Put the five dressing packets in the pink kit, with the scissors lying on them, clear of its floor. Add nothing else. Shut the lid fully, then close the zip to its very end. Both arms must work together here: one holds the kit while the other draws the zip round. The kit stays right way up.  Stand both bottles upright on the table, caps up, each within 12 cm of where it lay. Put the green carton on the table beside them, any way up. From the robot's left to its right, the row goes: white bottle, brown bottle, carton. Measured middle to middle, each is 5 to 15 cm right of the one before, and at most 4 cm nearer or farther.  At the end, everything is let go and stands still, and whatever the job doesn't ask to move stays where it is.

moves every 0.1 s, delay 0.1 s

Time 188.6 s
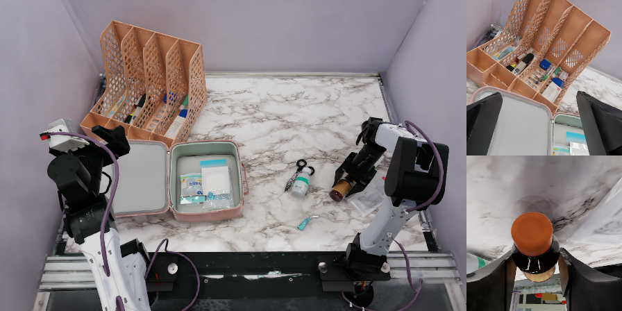C560 R590737355486598484574500433045 L420663361487506599591460514089

R500476500501500500504
R500466500
R500456500
R501460502
R500469499
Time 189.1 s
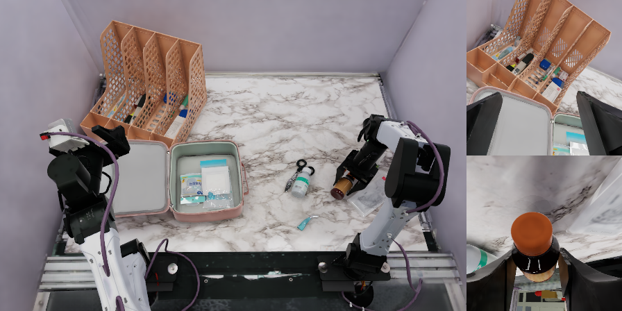C560 R590731356486598485574500433045 L420663361487506599591460514089

R499479496
R499485495
R500486498
R500486499
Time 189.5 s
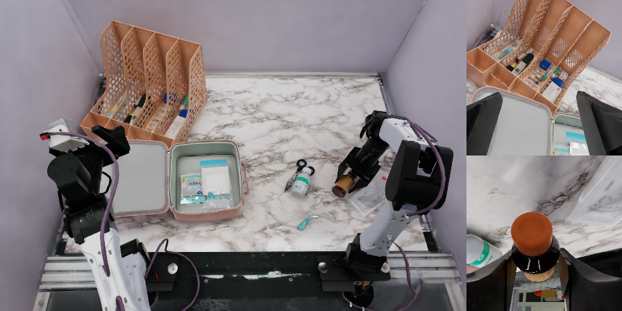C560 R590729355486598483574499433045 L420663361487506599591460514089

R500487500
R500489501
R500494501
hold
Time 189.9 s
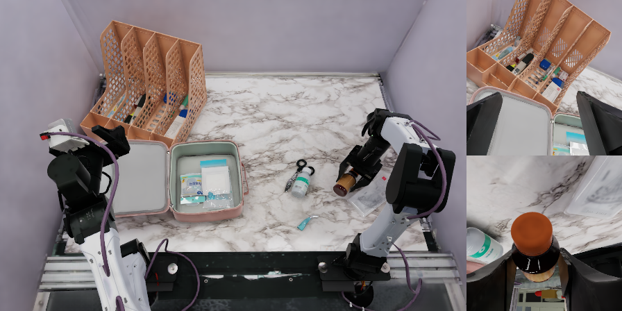C560 R590726355486598485574500433045 L420663361487506599591460514089

hold
R500502501
R500502501
R500502501
R500502501
R500502501
R500502501
R500502501
R500502501
R500502501
R500502501
R500502501
hold
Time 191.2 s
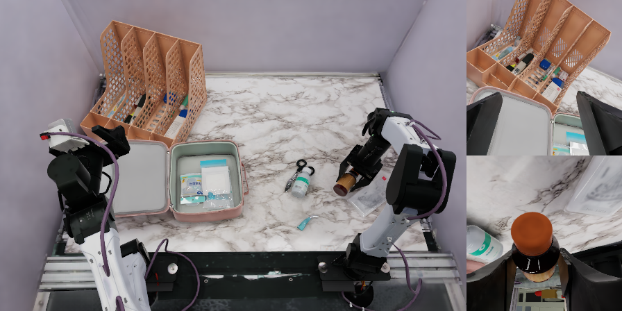C560 R590726355486598484574500433045 L420663361487506599591460514089

hold
R503498504504499493500
R505494507509498487500
R507494509512496481500
R508492509515496476500
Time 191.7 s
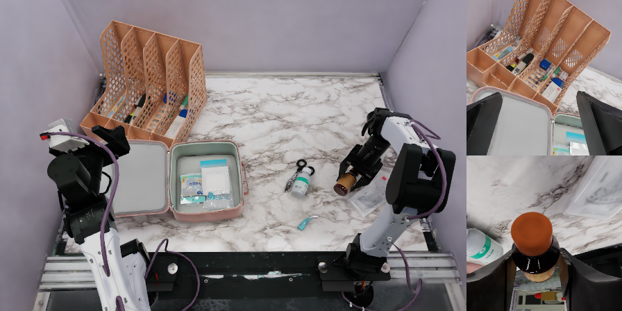C560 R591725357491599488575499434045 L420663361487506599591460514089

R509494506515496474500
R512497505514498473500
R514498506514499473500
R516498508516500473500
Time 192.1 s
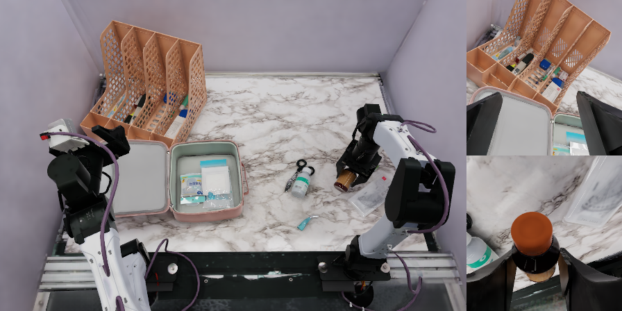C560 R591724358511599500579491439045 L420663361487506599591460514089

R516496510518501473500
R517495511519502473500
R517493513521503474500
R518493514522503474500
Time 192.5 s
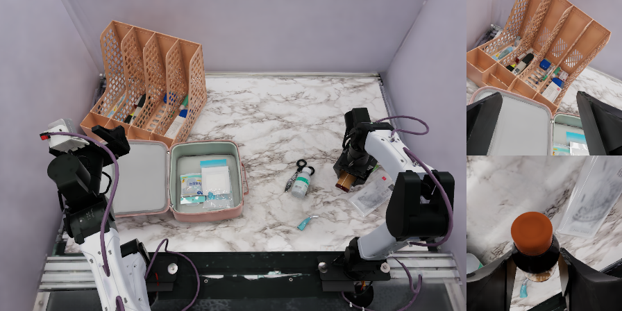C560 R592724359531594513578483440045 L420663361487506599591460514089

R518492515523504474500
R518490516525505474500
R518489517526506475500
R519488517527507476500
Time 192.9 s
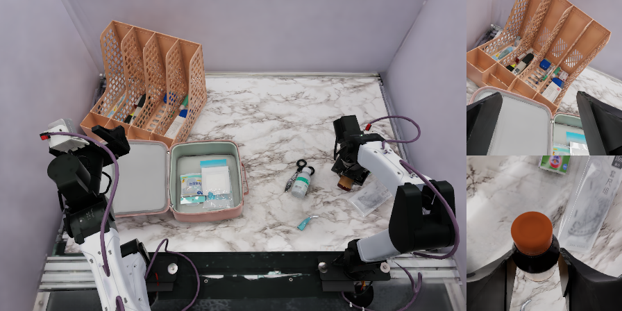C560 R594724361545586525575479438045 L420663361487506599591460514089

R519488518528508476500
R518487518529509477500
R517486518529510478500
R517484517530510479500
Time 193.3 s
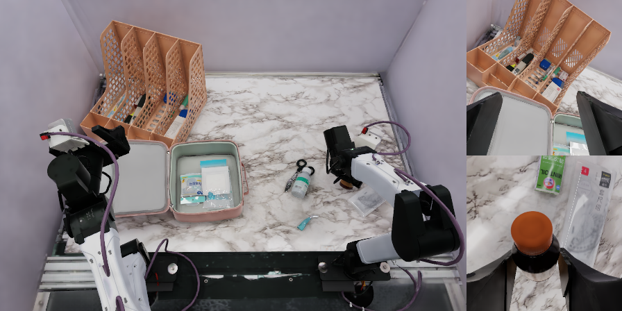C560 R597725363561570539570477432045 L420663361487506599591460514089

R517480518533511480500
R517479517535512480500
R516479517536513481500
R515478516538513482500
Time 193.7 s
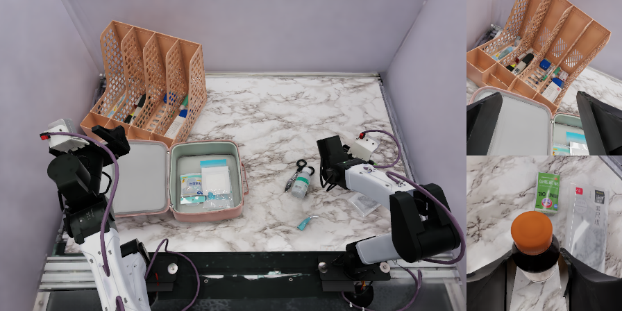C560 R599725367571551548564482425045 L420663361487506599591460514089

R514483514534513484500
R512486510529512486500
R510489507522510489500
R507490504518508492500
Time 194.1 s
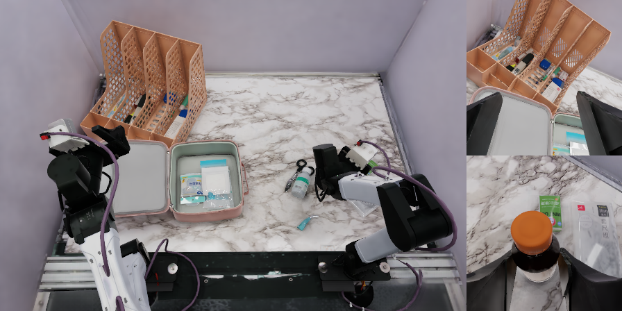C560 R601726370578534552558491419045 L420663361487506599591460514089

R506493500514506494500
R506494498511506495500
R505494496509505495500
R505495495507505495500
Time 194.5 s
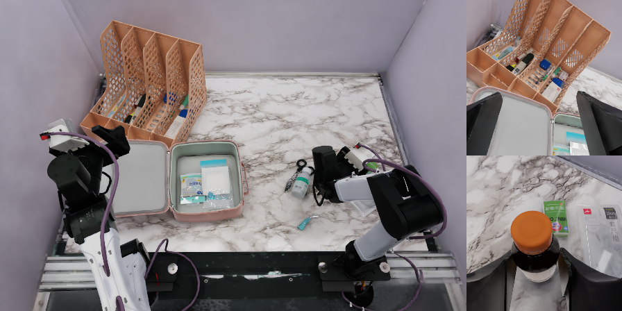C560 R602728372580528554556497417045 L420663361487506599591460514089

R506497493506505495500
R506500492505505495500
R506498492505505495500
R505496492505505495500
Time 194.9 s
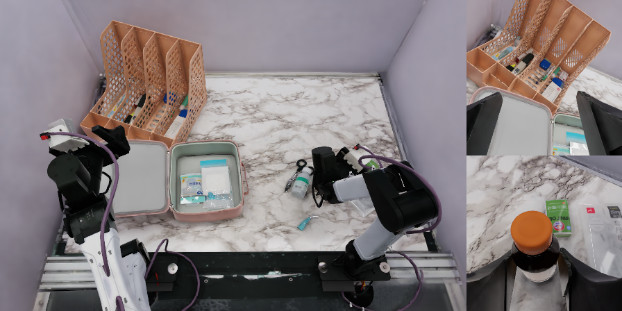C560 R602729373580527553556499417045 L420663361487506599591460514089

R505496491503504496500
R505496490503504496500
R505496490503504496500
R505496490503504496522
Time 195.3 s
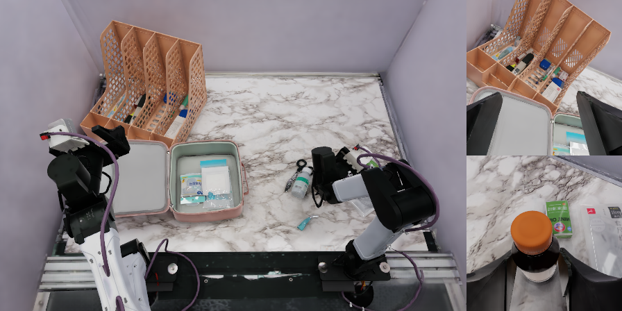C560 R602729373581526553555500417045 L420663361487506599591460514089

R504495491502504496522
R504495494502503497518
R502496497502502498500
R501498498
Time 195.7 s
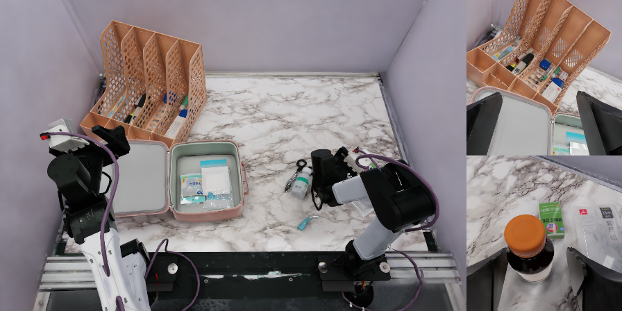C560 R603728371583522551553499415066 L420663361487506599591460514089

hold
hold
hold
hold
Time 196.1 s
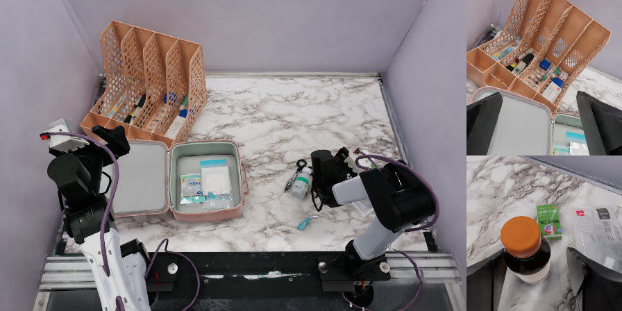C560 R603728370584521551552500415066 L420663361487506599591460514089

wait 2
R499477503503499502500
R499454504507499503500
R498441503506499504500
R496441502503498504500
R492467499491495502500
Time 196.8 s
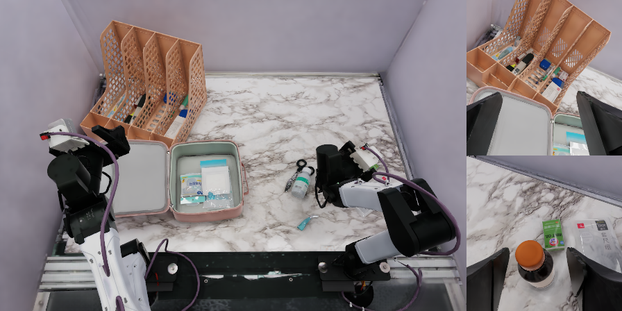C560 R603711372583518553552512415066 L420663361487506599591460514089

R488492495481492502500
R482511492475488504500
R476517492473486508500
R472518491475485511500
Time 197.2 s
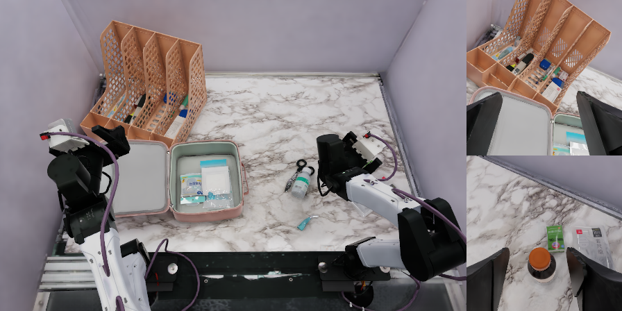C560 R599708371578527556558499418066 L420663361487506599591460514089

R470517491476485513500
R469516490477485515500
R469514490477486516500
R468512490477487518500
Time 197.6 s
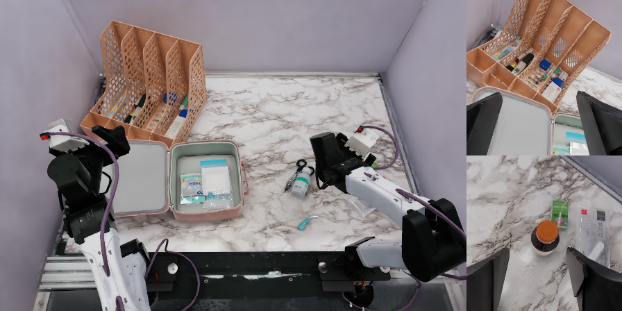C560 R592711369567546558569490428066 L420663361487506599591460514089

R466511490477488518500
R466512489477489519500
R465514488476489519500
R465514486476490519500
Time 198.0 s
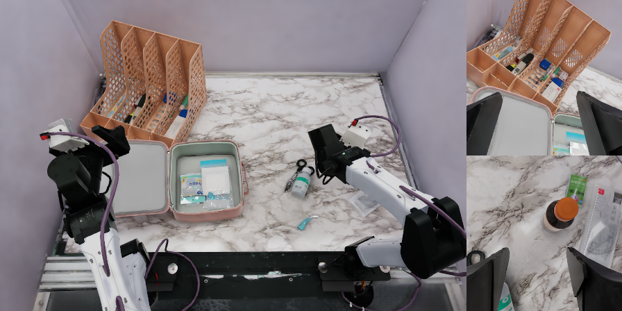C560 R585712368555563555577488437066 L420663361487506599591460514089

R465512486476491520500
R466510486476492520500
R466509486476493520500
R467508485476494520500
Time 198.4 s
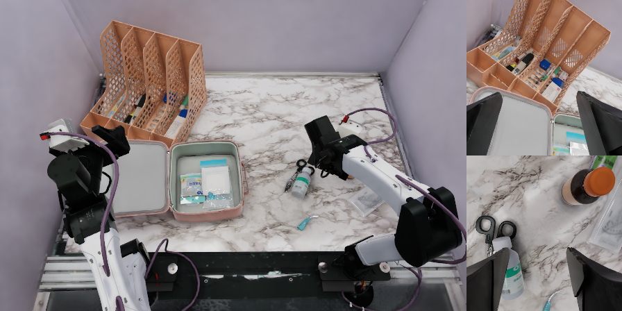C560 R574715366537582544585490448066 L420663361487506599591460514089

R468507485475495520500
R471506485476496519500
R473505485478497517500
R477503485481497515500
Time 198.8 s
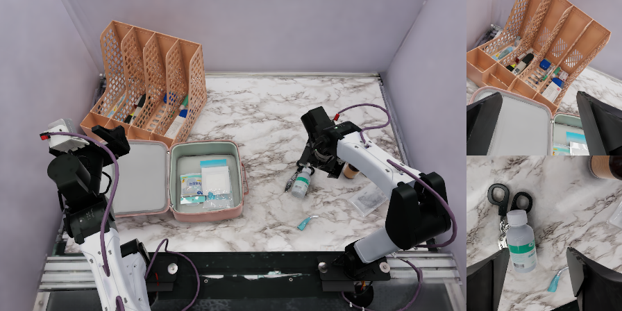C560 R566718364522593528588493453066 L420663361487506599591460514089

R484501487485498512500
R487499490487499511500
R488499492489499510500
R487499493489499510500
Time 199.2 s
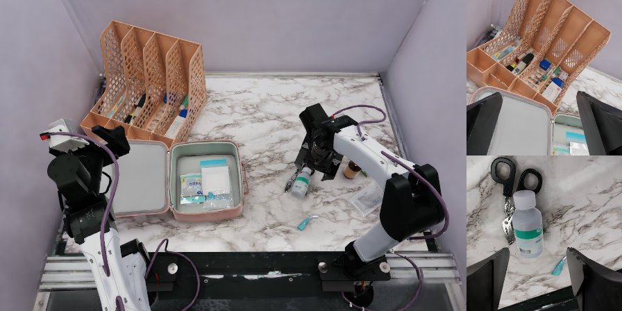C560 R562719362514597519589496455066 L420663361487506599591460514089

R486499493488499510500
R487498494488499510500
R489498494489500509500
R492497494492500507500
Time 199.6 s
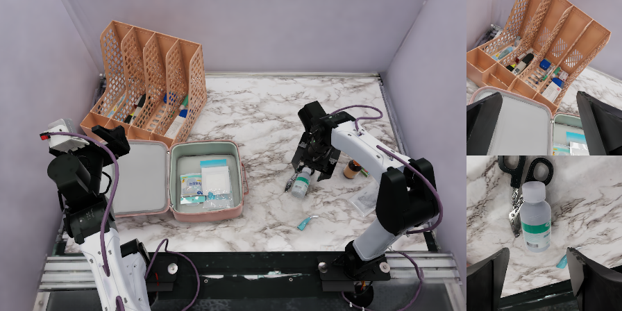C560 R559719362508599513590498457066 L420663361487506599591460514089

R495496494494500505500
R496496496495500504500
R497496497496500504500
R497496497496501504500
